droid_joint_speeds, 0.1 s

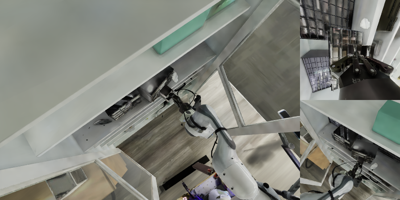R joints -4 18 -1 -104 140 163 122, 780 -81 91, 94 9 -34, -33 -11 -94, 8. Camera 608 194 1124, 21 -13 -97, -54 -84 0

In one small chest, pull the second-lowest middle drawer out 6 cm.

[0.00, 0.00, 0.00, 0.00, 0.00, 0.00, 0.00, 1.00]
